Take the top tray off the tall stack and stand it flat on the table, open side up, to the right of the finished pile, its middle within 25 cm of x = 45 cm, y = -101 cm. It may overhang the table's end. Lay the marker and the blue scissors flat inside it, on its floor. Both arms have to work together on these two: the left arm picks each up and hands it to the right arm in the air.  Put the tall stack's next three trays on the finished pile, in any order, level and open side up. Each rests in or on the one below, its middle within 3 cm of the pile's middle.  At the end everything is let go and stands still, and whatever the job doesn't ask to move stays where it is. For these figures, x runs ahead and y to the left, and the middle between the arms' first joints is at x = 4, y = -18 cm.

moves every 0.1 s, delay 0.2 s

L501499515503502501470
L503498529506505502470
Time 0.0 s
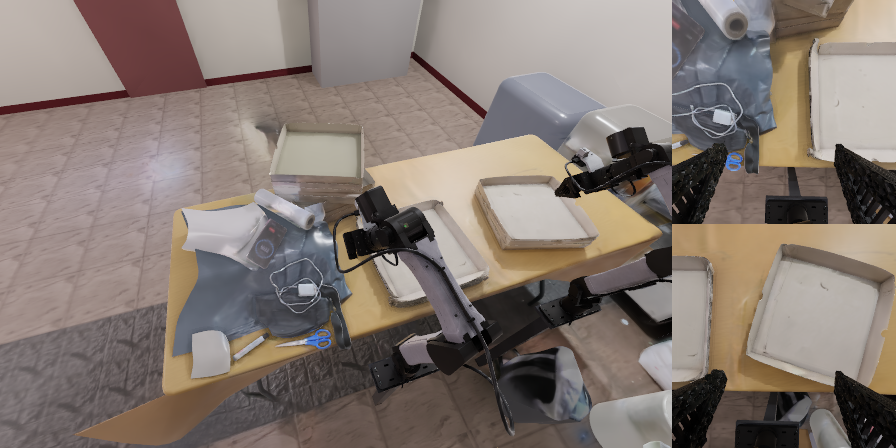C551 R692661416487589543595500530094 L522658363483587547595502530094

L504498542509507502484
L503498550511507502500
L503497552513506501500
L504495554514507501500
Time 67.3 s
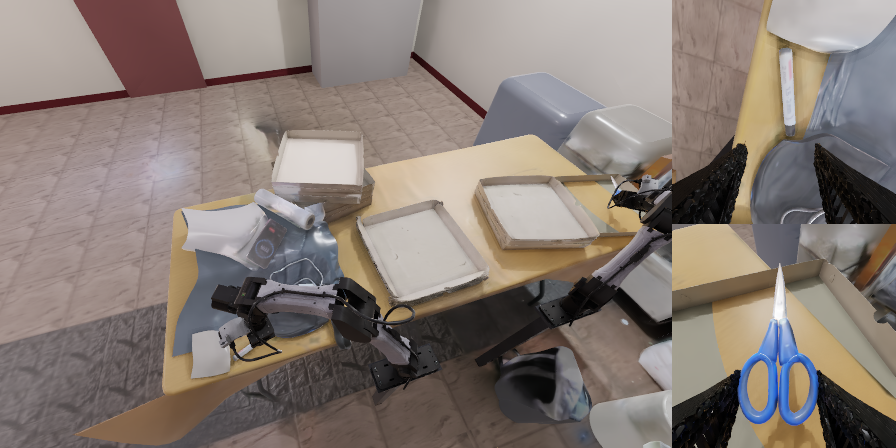C551 R805718457525564572594501467061 L440715316484598491444499583060

R505523509501506500490 L487511490500496497500
R504524504500505501490 L489509492500496497500
R504527502499504502490 L488509493501496498500
R501529501499503502490 L491511493501496497500
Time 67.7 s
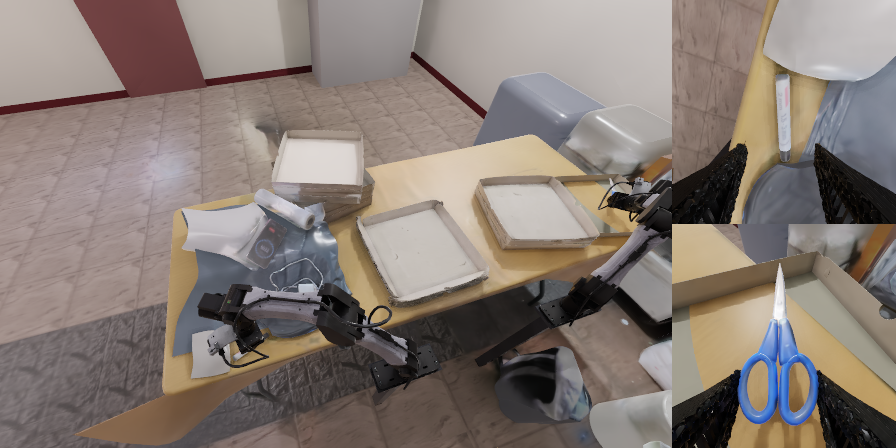C551 R808722461531562572592499461061 L433718314486599490442500581060

R499527501498502502490 L494510494501496497500
R498524501498502502490 L494508495501496498500
R498520503 L495507495501496498500
R497520502 L495507495501496498500
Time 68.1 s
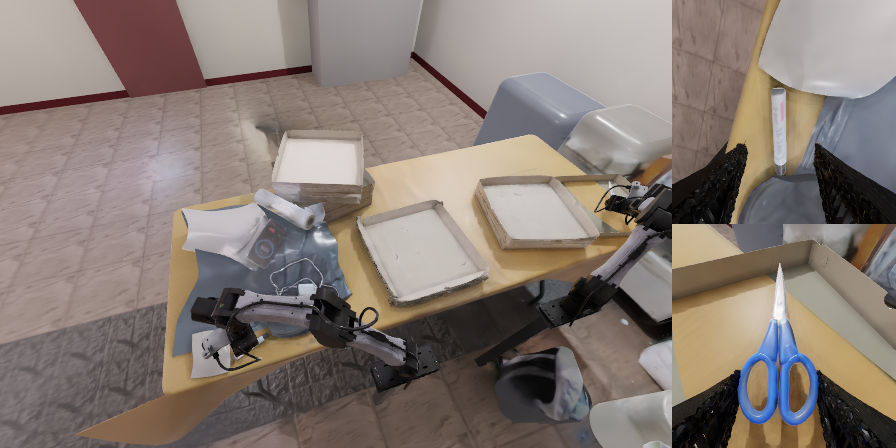C551 R809728461532562572591499459061 L430721313488599490440500580060

R497521502499501503490 L494507495501496498500
R497521501498502503490 L496507495501497498500
R497519500498501503490 L499506495500497498500
R496517500498501503490 L501504496500497498500
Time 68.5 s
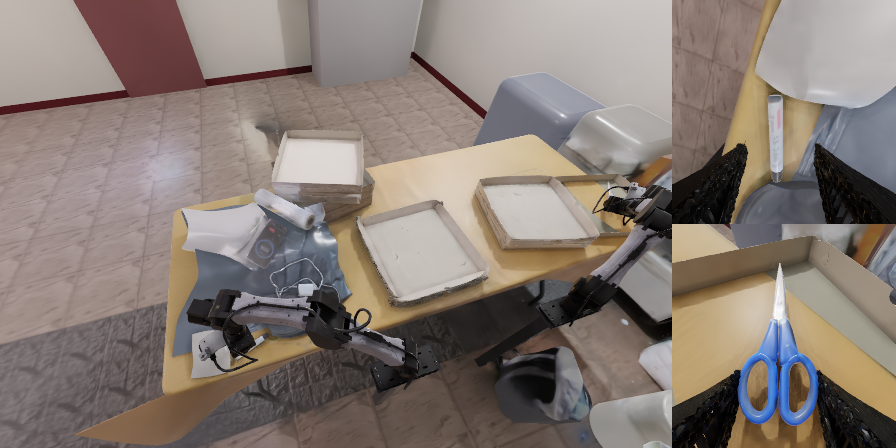C551 R809730462533561572591499459061 L428722312488599491439500579060

R496514500 L500503496
R496514500498501502490 L500503497
R496515499498501502490 L500504497
R495515499498500503490 L501504497
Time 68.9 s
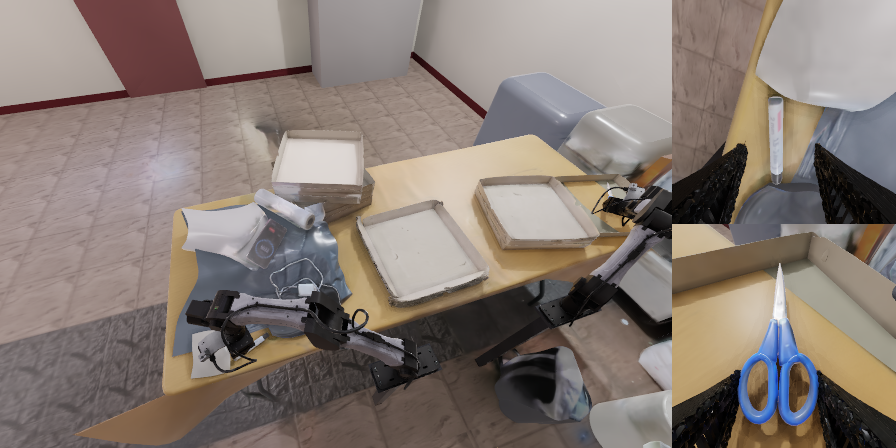C551 R809730462534561572591499458061 L428722312489599490439501579060

R496513499498500503490 L500503497
R497509499
R498504499
R499502499
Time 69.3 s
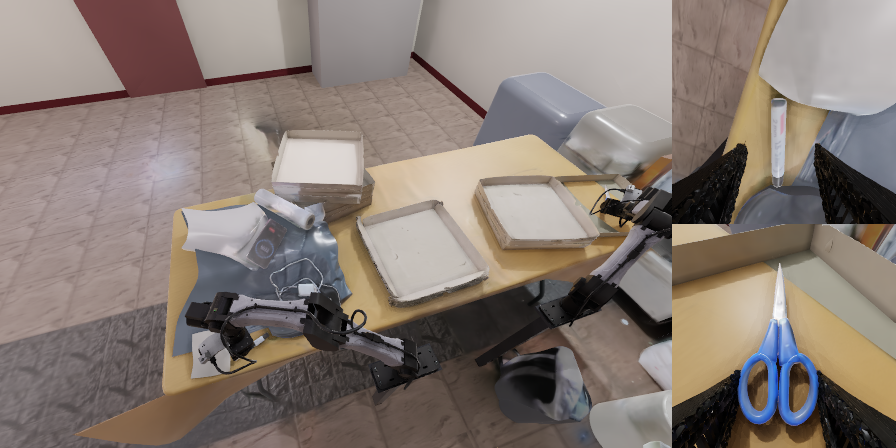C551 R808734462533562571591500458061 L428723311490599490437502578060

R499502500
R499502499
R499502499
R499502499
R499502499
R499502499
R499502500
R499502500
R499502499
R499502499
R499502500
R499502500
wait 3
R499501500499500500516 L497508497500501500474
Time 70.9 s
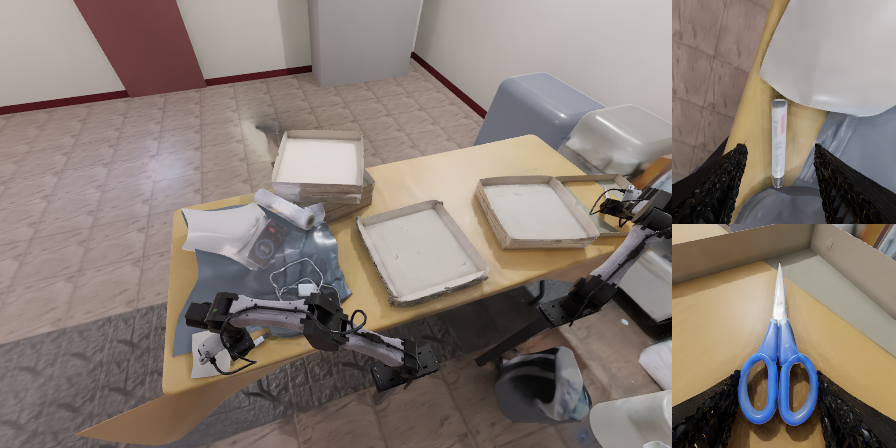C551 R808734462533563571591500458061 L428723311490599490437501578060

R499501499500500500516 L495514494500502500474
R499502499500500500514 L494517493500502500486
L494519493
L495518495
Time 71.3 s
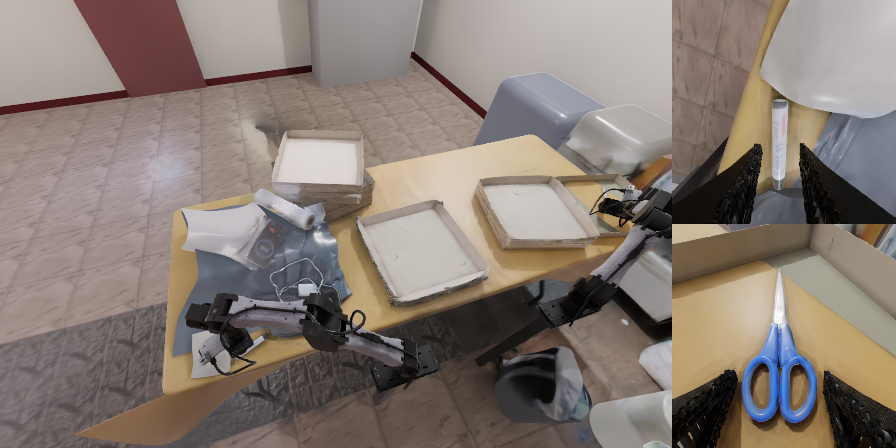C551 R808734462533563570590501457076 L428725311492599491437502578035

L496518497
L497518498
L497518498
L499516497
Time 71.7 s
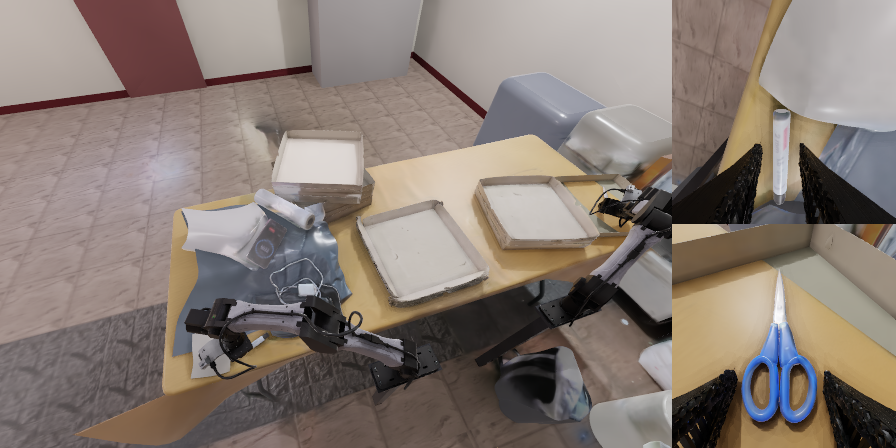C551 R808734462533563570590501457076 L427728310491599491437501578035

L499516497
L500516497
L499513498
L499511498
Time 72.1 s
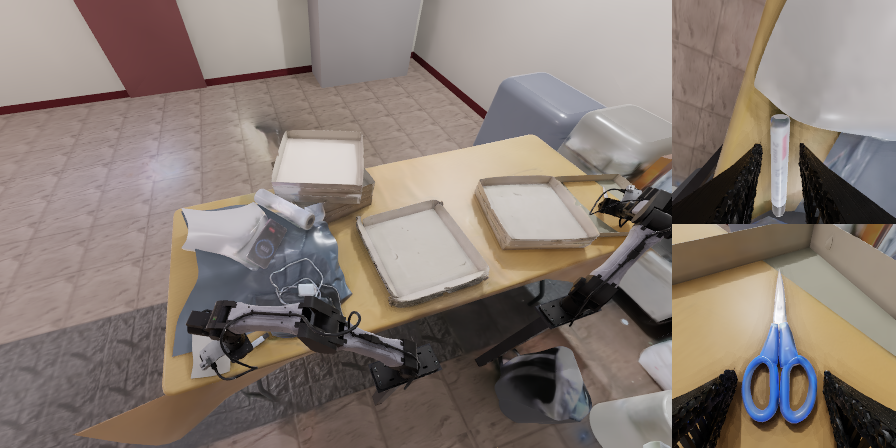C551 R808734462533562571591501457076 L427731309491599491437502578035

L499508498
L500508498
L500507498
L501508498
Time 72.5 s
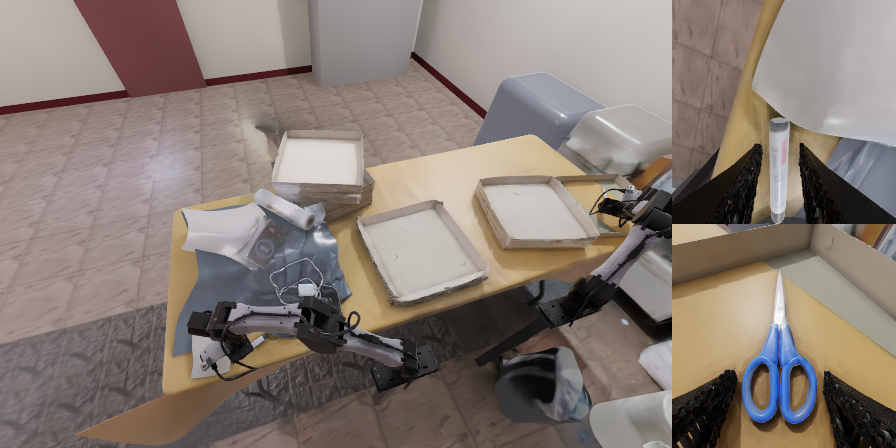C551 R808734462533562571591501458076 L427732309491599491437501578035

L501506498
L500504498
hold
hold
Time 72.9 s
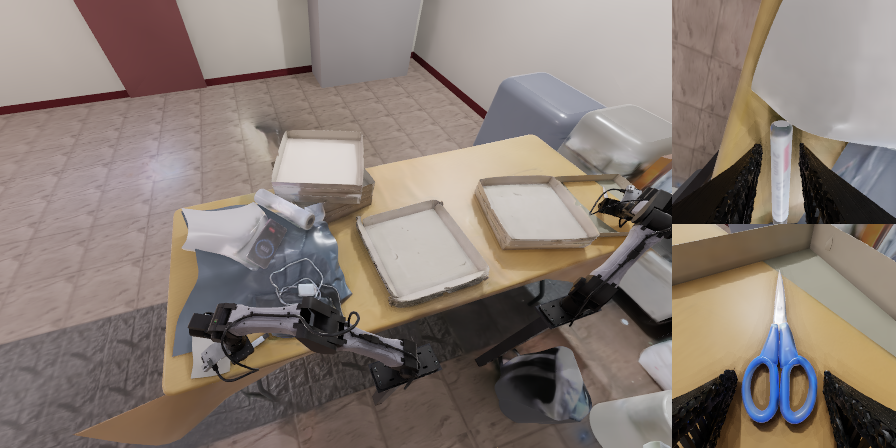C551 R808734462533562571591500458076 L427734309491599491438502579035

hold
hold
hold
R496488494499499501500 L501500501500500500465
R494474489499498501500 L501500501500500500465
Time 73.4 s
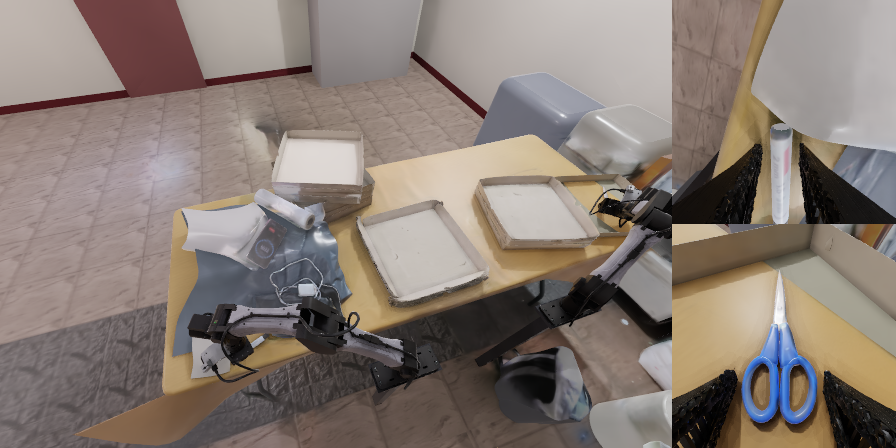C551 R808734462533562571591500458076 L427734309491599491438501579035

R492463484499497501500 L501500501500500500486
R491449483499494500500 L501500500500500500486
R494435487501491499500 L501500500500500500486
R499424491503490497500
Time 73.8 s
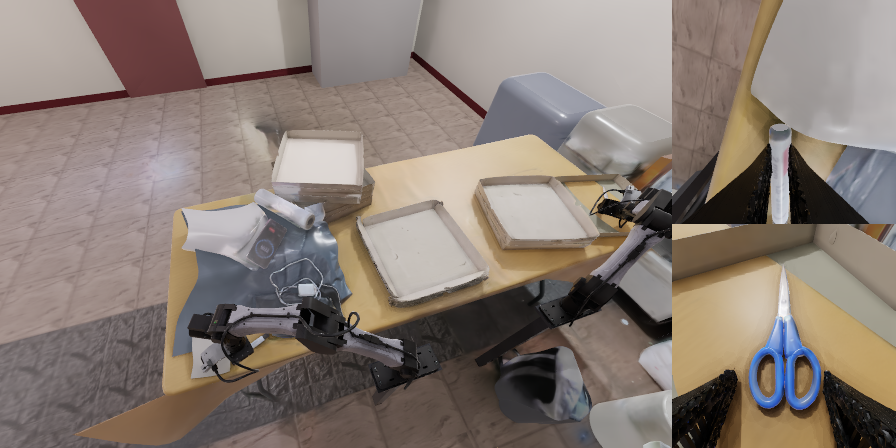C551 R804733459529566569591502459076 L427734309491599491438501579015

R505428495506493495500
R498418494507489493500 L508480502500501500490
R497427497508491493500 L508480502
R488418493508487493500 L514461504500503500490
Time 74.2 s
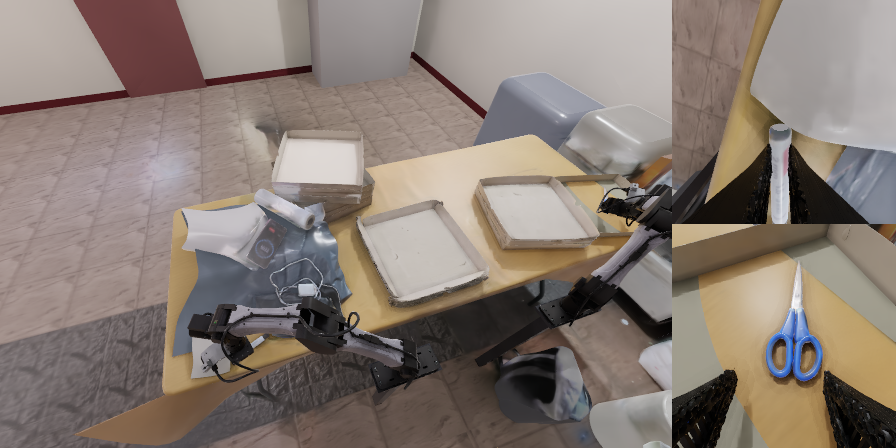C551 R802727456521570568594505466076 L427734309491599491438501579015

R494427496508490493500 L512461504
R484433491508489493500 L522453506500504501490
R477439488508488493500 L528447508501506503490
R469443484508487494500 L533445511501507503490
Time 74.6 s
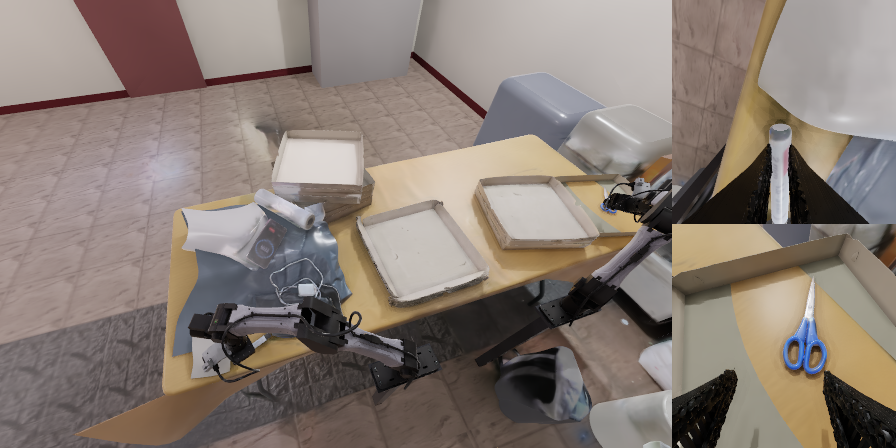C551 R797717454515569571597505475076 L429732309493599491439503579015

R465447483508487494500 L533446516501508505490
R463451484508487494500 L535453520501509505490
R463456485507487494500 L537461520501509504490
R461458486507487494500 L535466520501509505490
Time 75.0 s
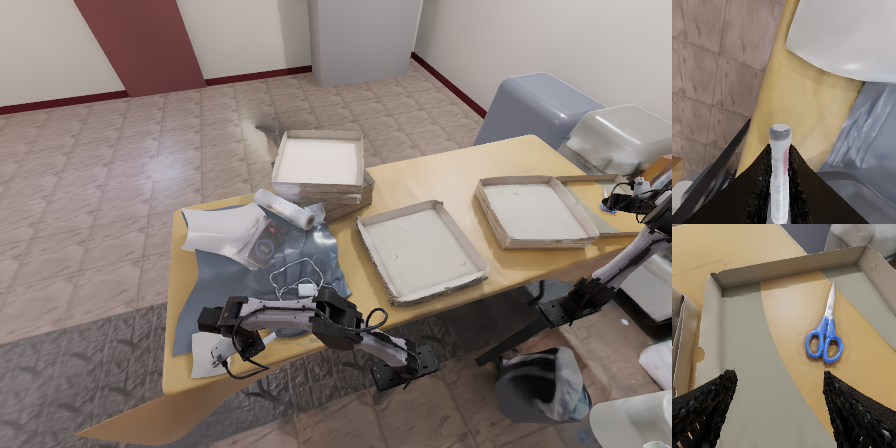C551 R786712448507568573599505485076 L442722310494599491444504583015

R460459486508487494500 L534469519501509507490
R459460487508487495500 L533471519501509507490
R458460488508486495500 L533472520502509508490
R458461488508486495500 L532474520502509508490
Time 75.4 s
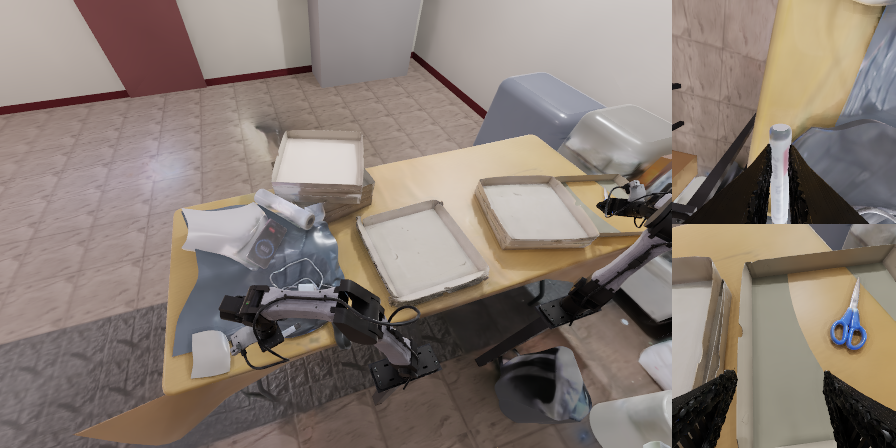C551 R774710442500568573600506495076 L456718315496599491451506587015

R458464487508487495500 L533477519502508507490
R456465486508487495500 L534478519502508507490
R456466486508487496500 L535480520502508507490
R457467486508487496500 L535481519502507506490
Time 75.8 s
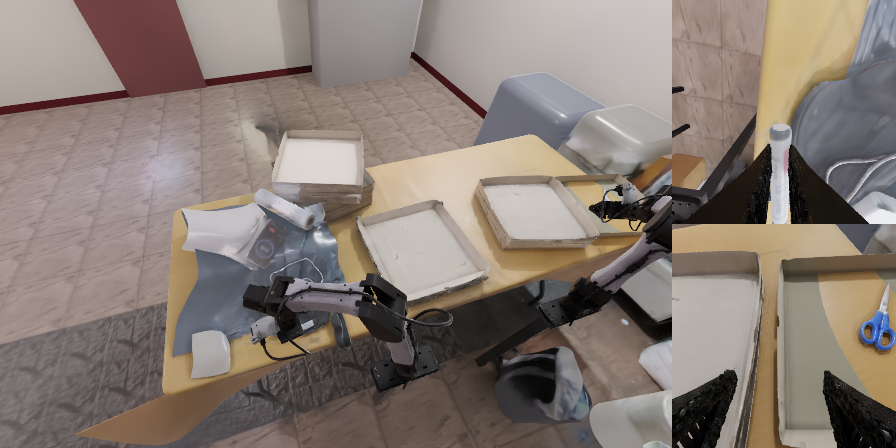C551 R761708437492568573600505506076 L469715319493599492458505591015

R457468486508487496500 L535481519502507506490
R456470485507487496500 L535482519503506506490
R456471485507487497500 L536483517503505505490
R456471485507487497500 L537483518503505505490
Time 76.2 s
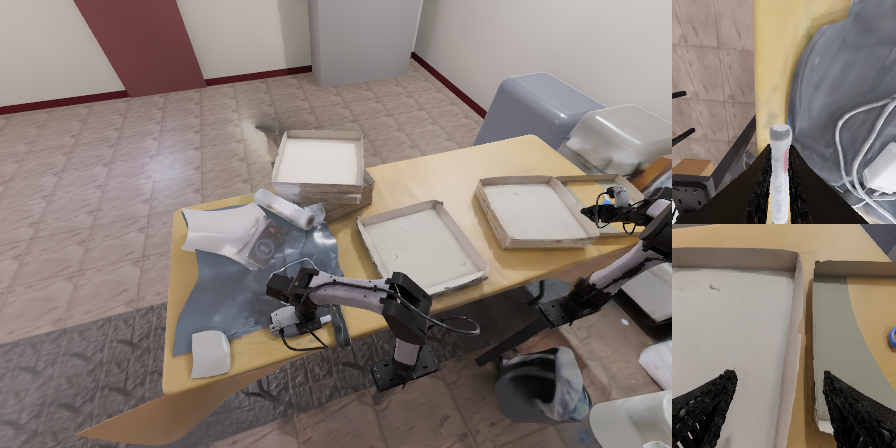C551 R748706432485567573599505516076 L482714325492599493468504595015

R455473484507487498500 L538484518503504505490
R456474484507488498500 L539485517502504504490
R455476483507488498500 L541486517502504503490
R455476482506488499500 L542487516501504503490
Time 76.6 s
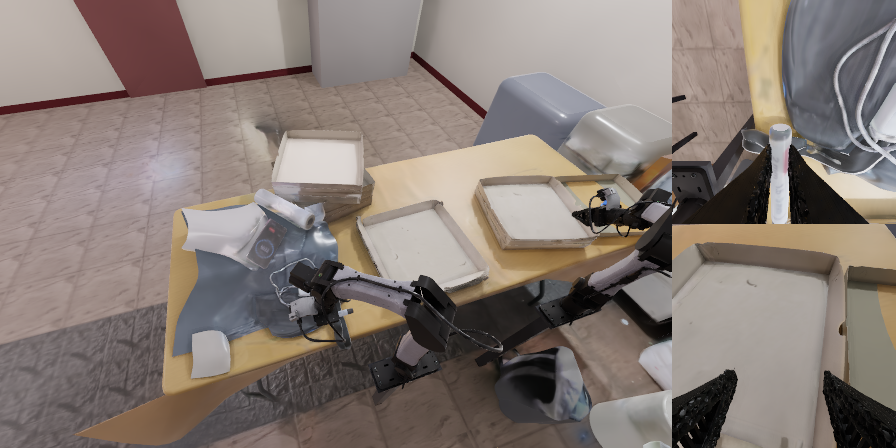C551 R735704427477566571596504527076 L494712330489599495476502597015

R456477483506488499500 L543489514500503502490
R456479482506488499500 L543489513500503502490
R455482481506488500500 L542489512500502502490
R456483481506488500500 L541490511500501502490
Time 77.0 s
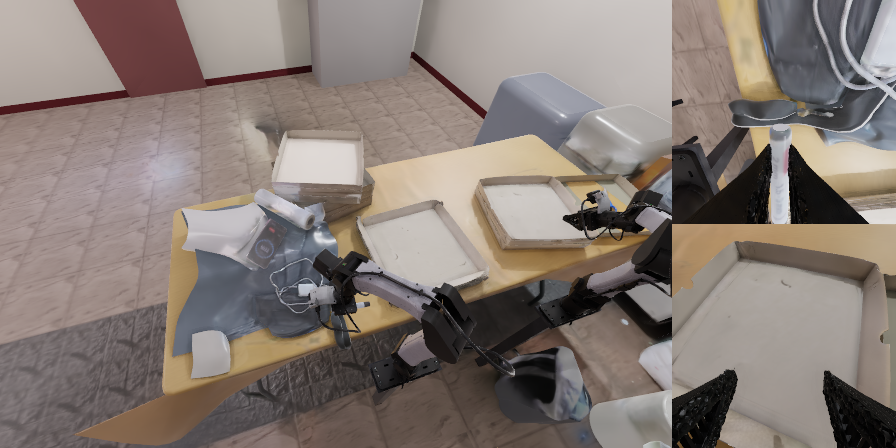C551 R722702422470566569593503538076 L507711338488599498485500599015

R456483481506488500500 L540490511499501502490
R456484481506488500500 L540491512499501502490
R457485481506489500500 L538492511499501502490
R458487480505490501500 L537492511499501503490
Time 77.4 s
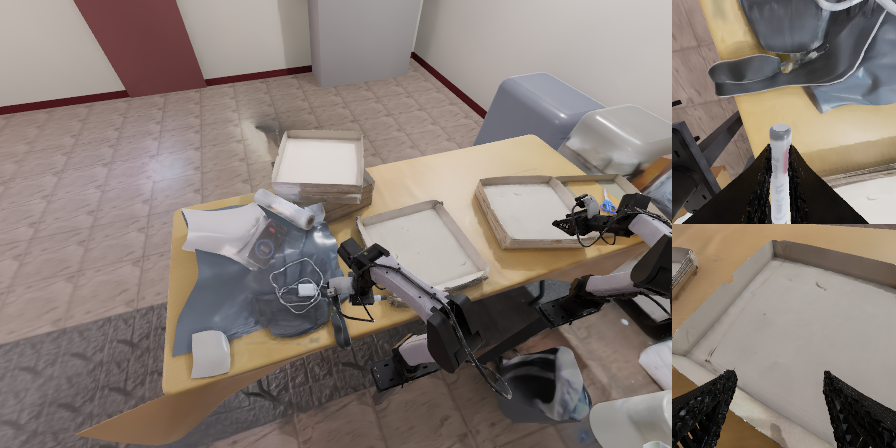C551 R708702417462566565587503549076 L520711345489599499493500600015

R459489480504491501500 L537492511499500503490
R462490481504493501500 L535491511499500503490
R463491481503493500500 L535492512499500503490
R465492482503494500500 L534492515499500503490
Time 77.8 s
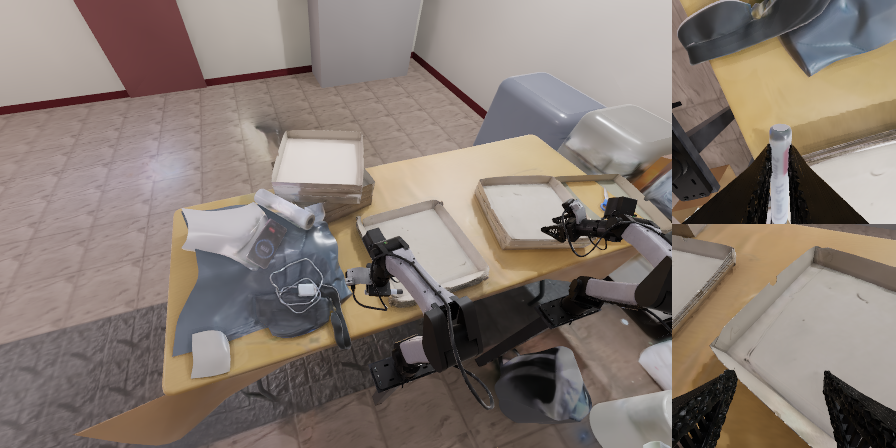C551 R693702410452564560579502561076 L534711351489599500501500600015

R466492483503495500500 L532490518500501503490
R467493484504496501500 L532487521502501504490
R467492486505496501500 L532487521502501504490
R469489489506497501500 L532488521502501503490
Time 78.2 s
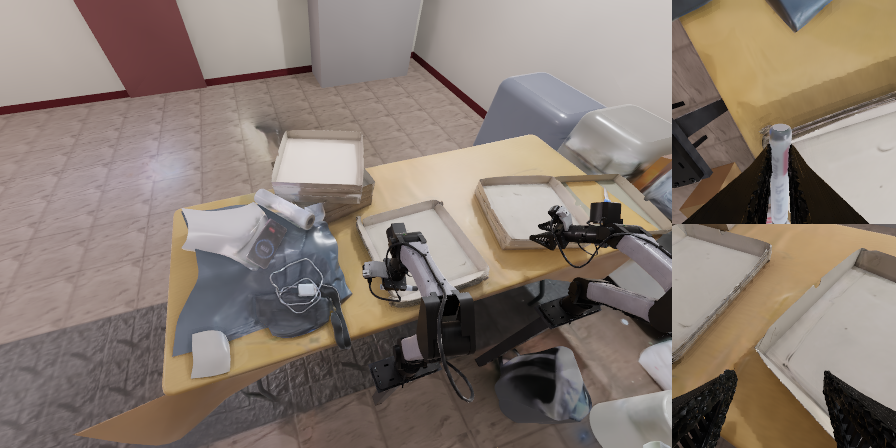C551 R679704403445566552571504571076 L546712356489599499507502600015

R469487492507497501500 L532489521501501503490
R468486494508498502500 L533489522502502503490
R469486496508499503500 L534488522502502503490
R468485497509499503500 L534488521502503503490
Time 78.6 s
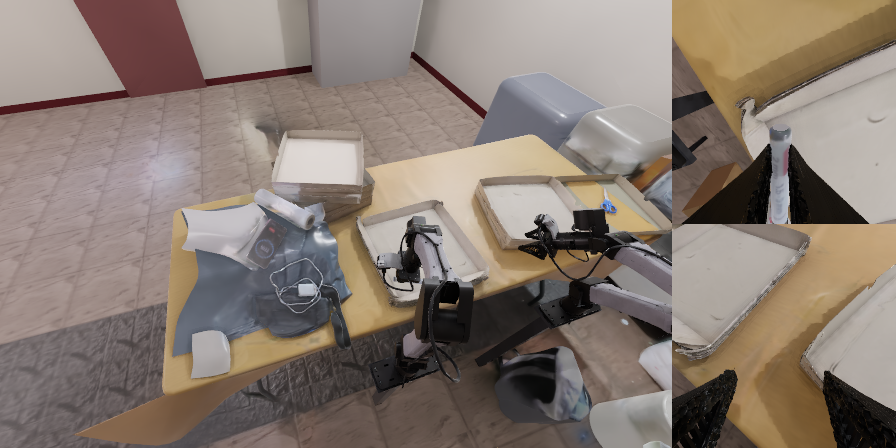C551 R667707395440568543561505579076 L558712363489599499513502599015

R466482499510499504500 L534488522502503503490
R465481500510499505500 L533489520501503503490
R464481501509500507500 L534489520501503503490
R463483501508500507500 L534489519501503503490
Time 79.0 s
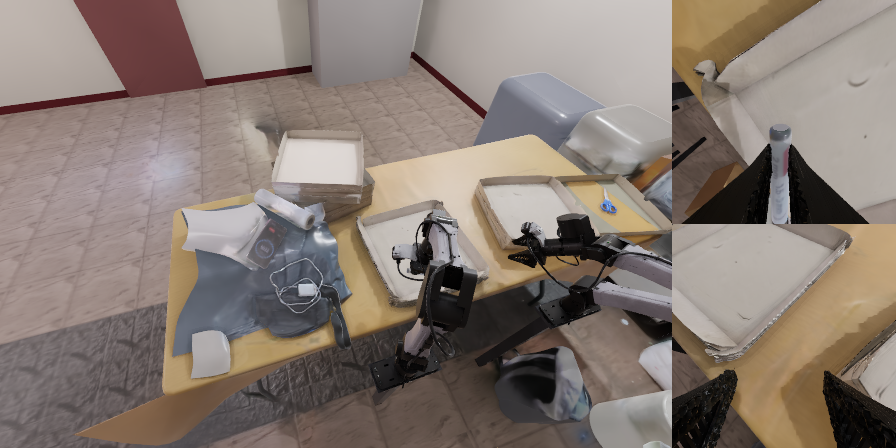C551 R655709388437569536552503585076 L571712371489599501520501598015

R462482501508499508500 L533489518501504503490
R459480501508499509500 L533490518500504503490
R457479502508498510500 L534490518500505503490
R456477501508498511500 L533490517500505503490
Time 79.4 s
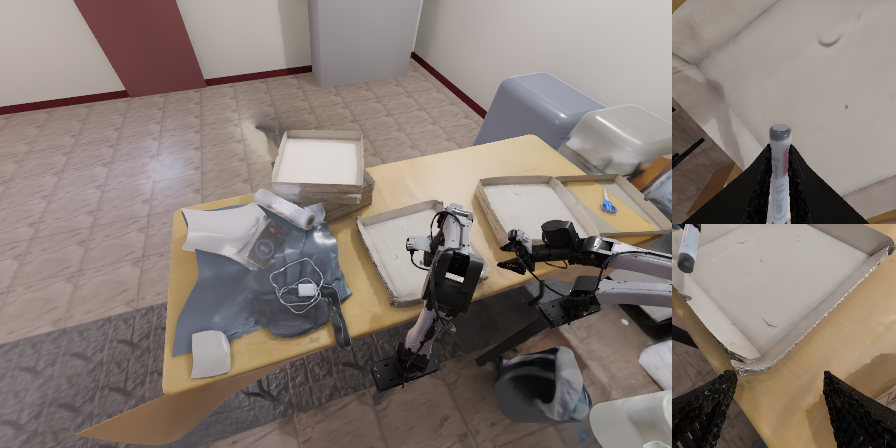C551 R644713382436571530544503590076 L583712379489599503526500597015

R453474505508498512500 L533490515500505503490
R453471509508499513500 L529490512500504504490
R454468513508499514500 L525490510499503504490
R456463514509500516500 L520490507499503504490
